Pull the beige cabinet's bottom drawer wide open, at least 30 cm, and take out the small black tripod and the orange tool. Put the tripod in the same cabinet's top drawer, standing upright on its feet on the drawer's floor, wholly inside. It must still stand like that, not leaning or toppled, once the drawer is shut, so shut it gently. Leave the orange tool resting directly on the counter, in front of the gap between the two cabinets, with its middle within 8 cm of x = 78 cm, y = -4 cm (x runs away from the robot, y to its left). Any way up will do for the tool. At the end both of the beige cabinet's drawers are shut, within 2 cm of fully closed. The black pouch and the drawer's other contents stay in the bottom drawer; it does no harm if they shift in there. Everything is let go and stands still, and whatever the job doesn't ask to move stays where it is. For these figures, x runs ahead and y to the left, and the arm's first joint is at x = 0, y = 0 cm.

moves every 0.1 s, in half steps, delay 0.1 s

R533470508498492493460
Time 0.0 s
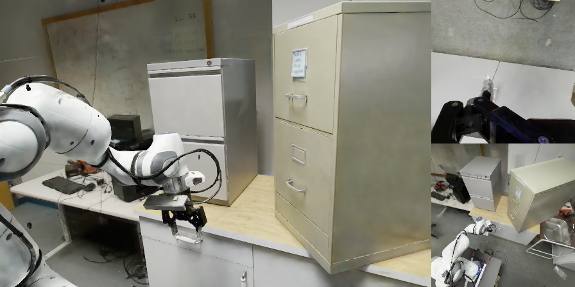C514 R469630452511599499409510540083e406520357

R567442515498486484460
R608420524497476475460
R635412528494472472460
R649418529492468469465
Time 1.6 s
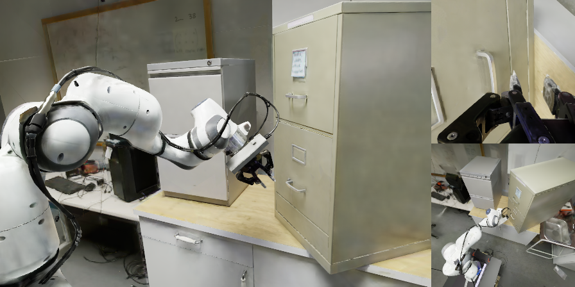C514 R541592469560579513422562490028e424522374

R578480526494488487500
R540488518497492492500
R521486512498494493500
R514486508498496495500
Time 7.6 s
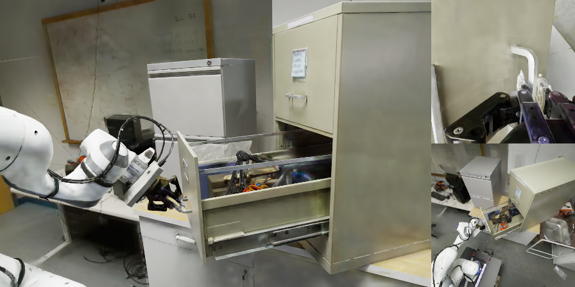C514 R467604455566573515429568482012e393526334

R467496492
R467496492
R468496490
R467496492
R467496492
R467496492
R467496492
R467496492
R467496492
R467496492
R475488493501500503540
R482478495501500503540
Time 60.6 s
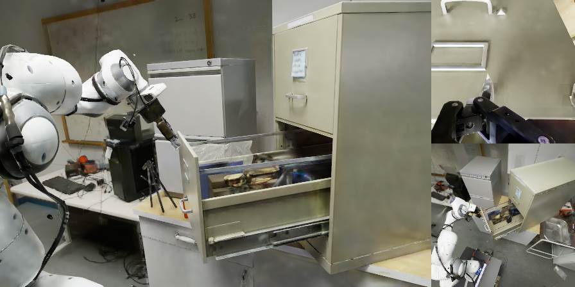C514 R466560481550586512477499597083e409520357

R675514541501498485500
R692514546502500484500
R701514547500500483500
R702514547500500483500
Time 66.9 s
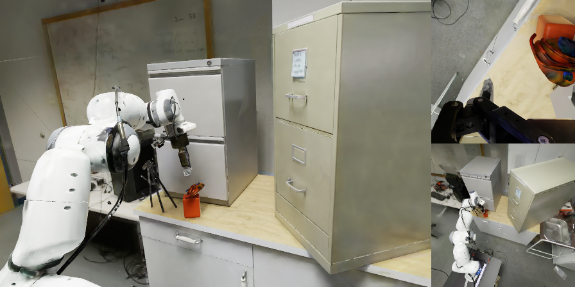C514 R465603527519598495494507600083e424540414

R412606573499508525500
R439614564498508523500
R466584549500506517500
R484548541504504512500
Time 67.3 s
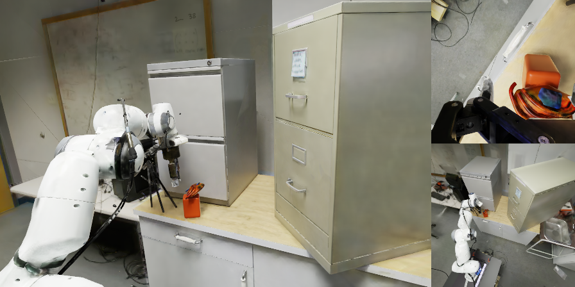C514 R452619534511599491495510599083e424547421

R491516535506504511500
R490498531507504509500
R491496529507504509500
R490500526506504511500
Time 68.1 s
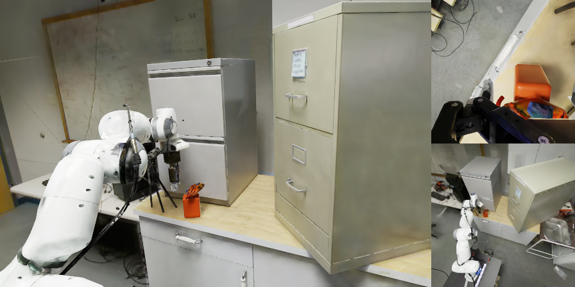C514 R450622538506600493497508600083e425551425

hold
R499496497
R498496495
R497496492
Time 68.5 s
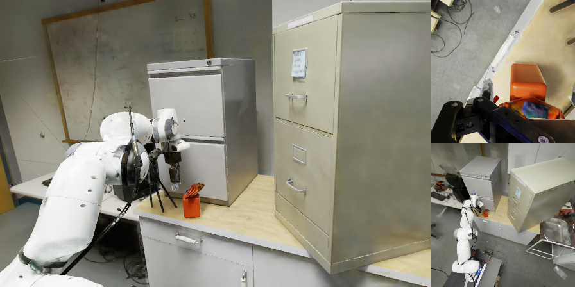C514 R451623540505600493498507600083e425553426

R497498492
R497498492
R498498495
R498498495
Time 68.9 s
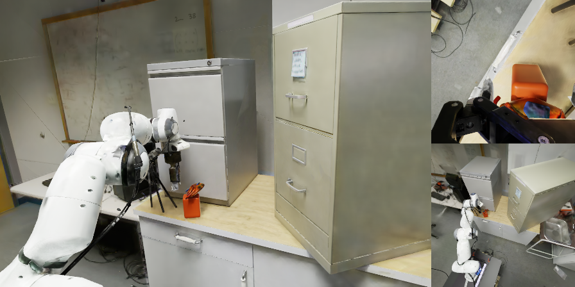C514 R451623539505600493498508600083e425553426

R499498497
hold
R510526495500496500500
R521552495
R529574496
R534586500
R535580503
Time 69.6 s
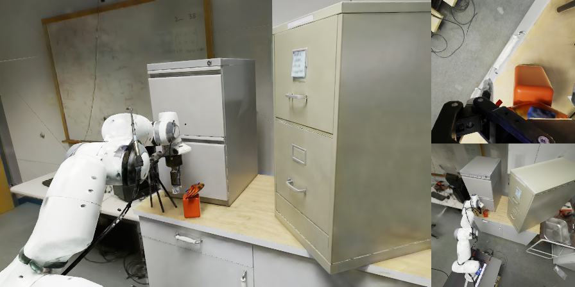C514 R452628538505600491497509600083e426553426

R535572505
R534556507
R534544507503496497500
R528530506503496497500
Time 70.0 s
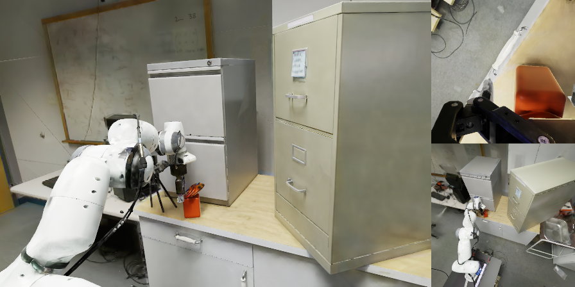C514 R456638538504600491497509600083e428556427

R521518506503496497500
R515512506503496497500
R512510507503498497500
R512510507503498497500
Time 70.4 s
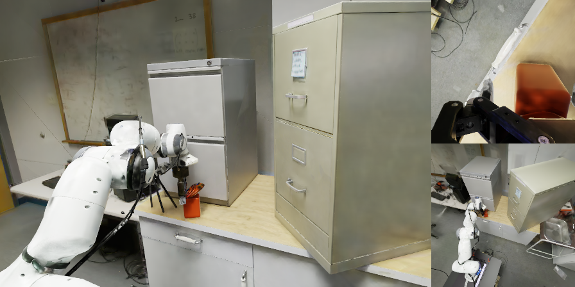C514 R457639538504599491496509599083e428556428

R512510507
R511510504
R508508501
R504506500
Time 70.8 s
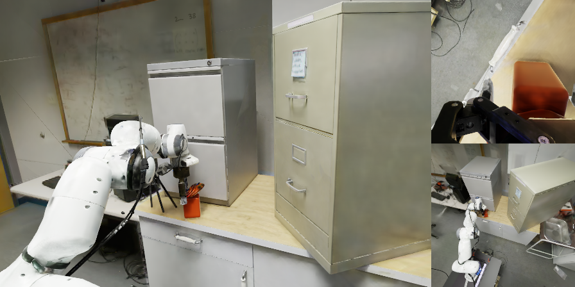C514 R458640539505600492495508600083e428557428

hold
hold
hold
hold
R504498501501500498460
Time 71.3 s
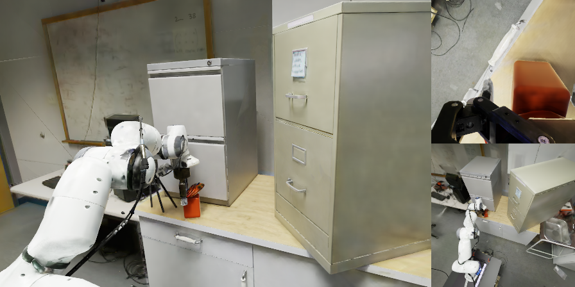C514 R458641539505600492495508600083e429557428

R507498503501500498460
R506498502501500498460
R506498500501500498460
R505500498498500499460
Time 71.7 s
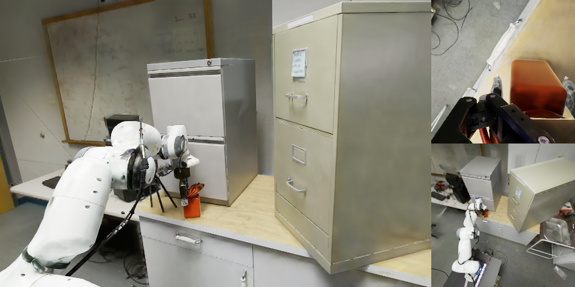C514 R459641540505600493495507600065e429557428

R505500498498500499460
R508474497498498499460
R511450494
R531424482499496497490
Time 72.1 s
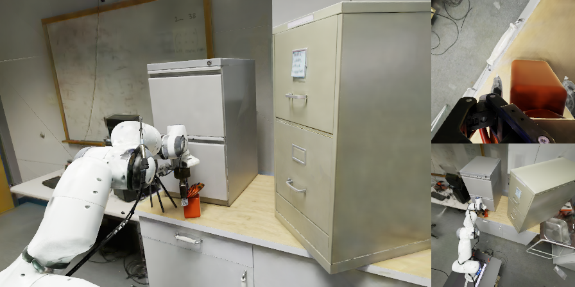C514 R459641540505600493495507600065e429556428

R547400471501494498490
R581398450501490498460
R607404434503486499460
R625424419503482499460
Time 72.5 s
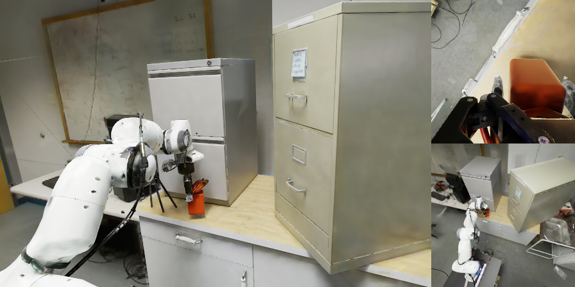C514 R466634537506600494491507599064e431554425

R631446409500480500490
R632458413503474499490
R631464426503468499490
R629464442505460498490
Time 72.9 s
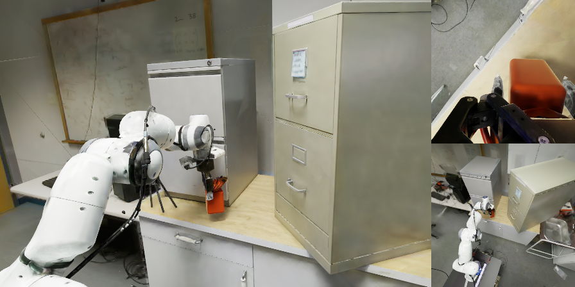C514 R488629525506600494480507598064e437550419

R629462453505456498490
R617478468505458498490
R604494480505462498490
R572518496506472496490
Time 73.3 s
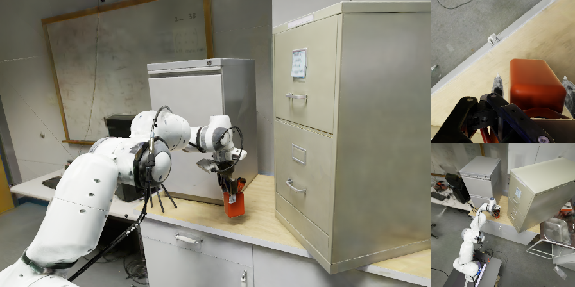C514 R508630515506600496460506591064e444549415

R545538511506480496490
R521534519505488498490
R506524519503494497490
R502508516505498498490
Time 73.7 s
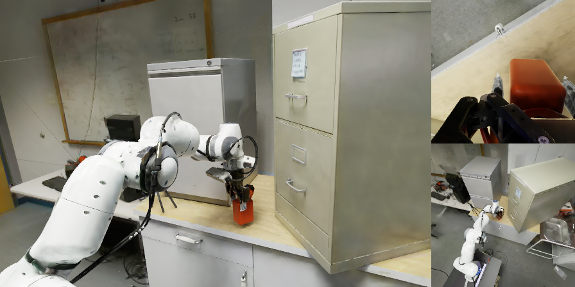C514 R515638513506600497451506587064e447552415

R502498516506498496490
R500500500500500500490
hold
hold
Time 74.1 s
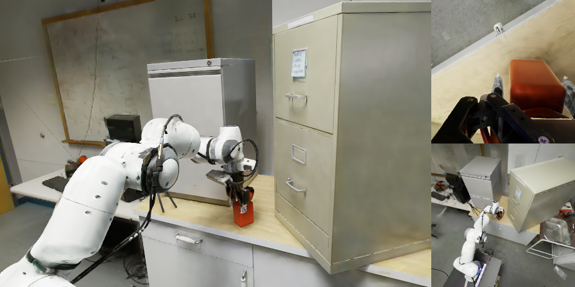C514 R516640514507600497451506587063e448553416

hold
R499500497500500500520
R499500497500500500520
R499500497500500500520
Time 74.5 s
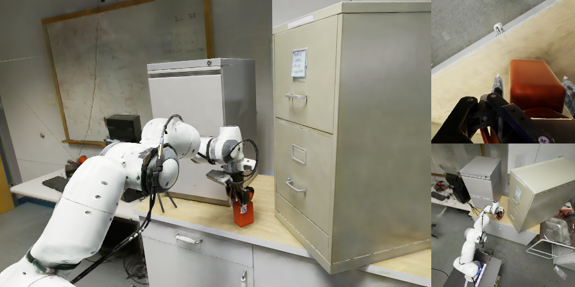C514 R516640514507600497451506587067e448553416

R498500499500500500514
R491470496500500500505
R482444495
R475408488498498499500
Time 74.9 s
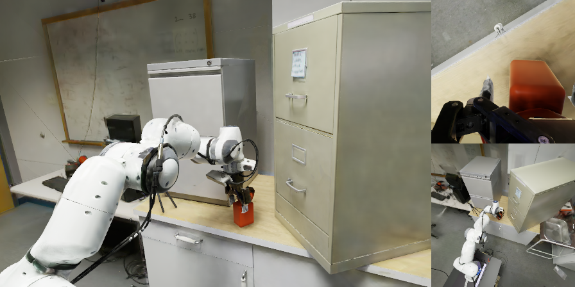C514 R516640514507600497451506587083e447552415

R465380480498496499500
R473358470494486493500
R482348463492478488500
R496346455489470483500
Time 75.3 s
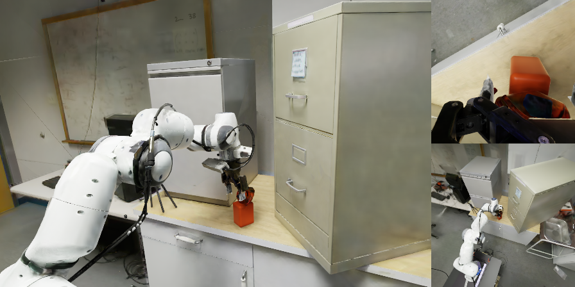C514 R513624512509600497448508585083e444547412

R505348453488464480500
R514352452487460478500
R519354451486458475500
R520356452486458475500
